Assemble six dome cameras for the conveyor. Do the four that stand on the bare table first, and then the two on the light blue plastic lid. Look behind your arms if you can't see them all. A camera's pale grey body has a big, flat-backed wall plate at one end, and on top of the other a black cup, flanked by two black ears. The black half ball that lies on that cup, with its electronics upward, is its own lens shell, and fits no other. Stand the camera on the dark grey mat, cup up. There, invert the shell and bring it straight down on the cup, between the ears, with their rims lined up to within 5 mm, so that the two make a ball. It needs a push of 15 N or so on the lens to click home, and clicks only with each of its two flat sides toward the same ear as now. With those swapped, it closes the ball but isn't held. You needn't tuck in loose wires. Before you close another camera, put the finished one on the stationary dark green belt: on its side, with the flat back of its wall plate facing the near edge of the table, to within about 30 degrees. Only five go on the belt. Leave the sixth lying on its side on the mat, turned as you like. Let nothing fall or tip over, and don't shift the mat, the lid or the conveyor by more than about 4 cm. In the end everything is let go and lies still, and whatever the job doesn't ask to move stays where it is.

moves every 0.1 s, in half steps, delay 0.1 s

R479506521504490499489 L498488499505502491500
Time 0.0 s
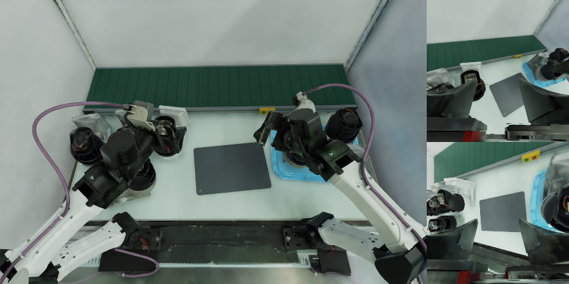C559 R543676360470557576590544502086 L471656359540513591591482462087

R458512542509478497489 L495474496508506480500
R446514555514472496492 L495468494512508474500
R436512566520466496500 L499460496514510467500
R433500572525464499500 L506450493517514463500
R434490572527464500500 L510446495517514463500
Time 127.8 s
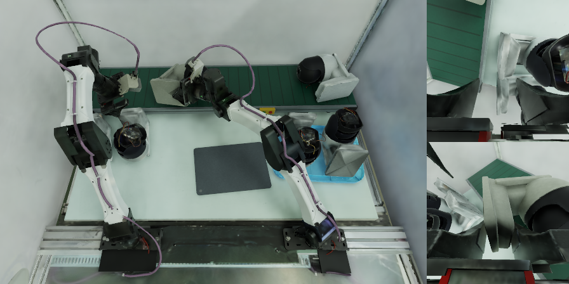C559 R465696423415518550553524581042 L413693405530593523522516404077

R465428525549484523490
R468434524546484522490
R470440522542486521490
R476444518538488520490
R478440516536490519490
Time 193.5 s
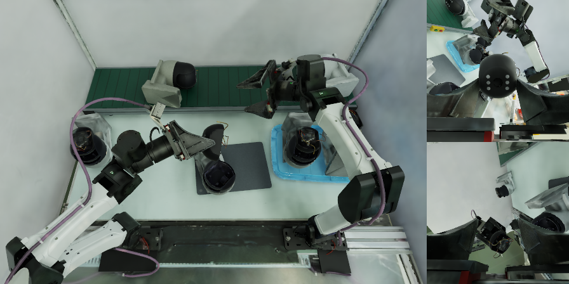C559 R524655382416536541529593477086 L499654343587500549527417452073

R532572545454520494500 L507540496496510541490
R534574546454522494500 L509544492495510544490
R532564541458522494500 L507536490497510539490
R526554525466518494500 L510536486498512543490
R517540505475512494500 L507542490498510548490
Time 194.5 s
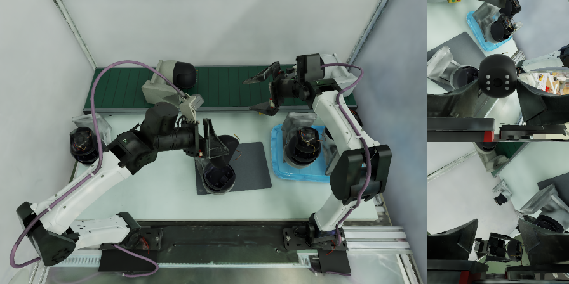C559 R529666392422547540526584453086 L506665343580548535559438449073

R506516495490504497500 L494556492498510564490
R505512497494502498500 L492554491498510564490
R504508499 L490554491498510564490
R502506499 L486554492498510564490
R501506498 L484552491497510566490
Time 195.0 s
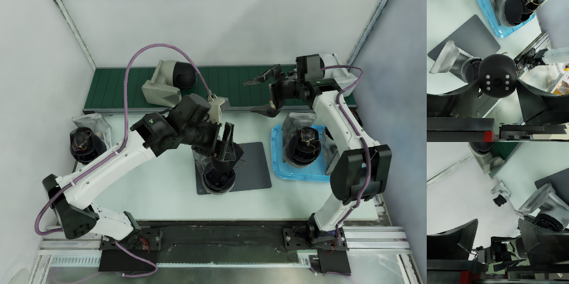C559 R530667392423550540526582449086 L510672343563572528572459444073

R499506498 L482548490498510564490
R499504498 L478542491499508558490
R499504498 L474538490499508552490
L468528488499504539490
L469522491500504535490
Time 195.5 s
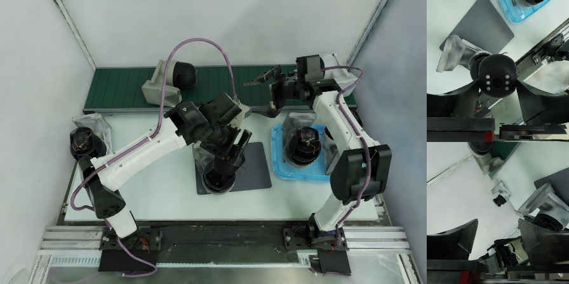C559 R530668392423550539526581448086 L512679343542588523577480439073

L472520489500504535490
R498496501 L480520492499506537490
R498496501 L482524490499506539490
R498496501 L476522489498504533490
R498496501 L470516489498502527490
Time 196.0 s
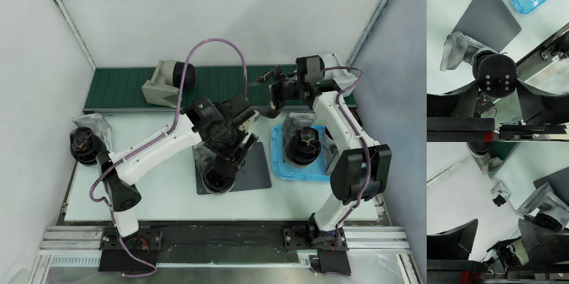C559 R530669392423551539526581447086 L513682343530593521576490436073

R500496500 L466508490501500519490
L471502493500500515490
L475502494500500513490
L475502493500500513490
L479502494501500511490
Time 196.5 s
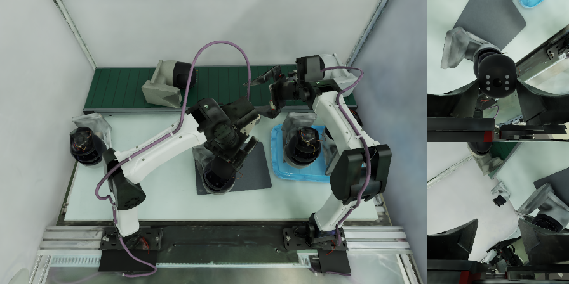C559 R530668392423550540526581448086 L512683342525595520576494436073

L485500495502500507490
L492500498
hold
hold
hold
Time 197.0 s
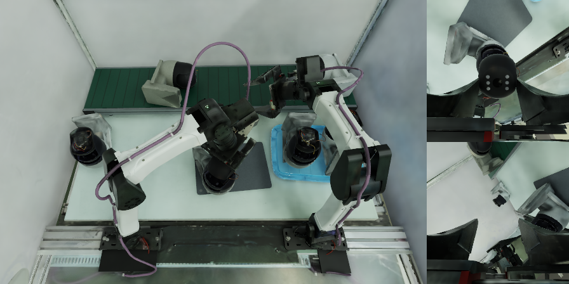C559 R530668392423550540526581448086 L509683342521596521577498436073

hold
L497508495499502502490
L495518494499506504490
L495518494499506504490
L499512498
hold
L506498502
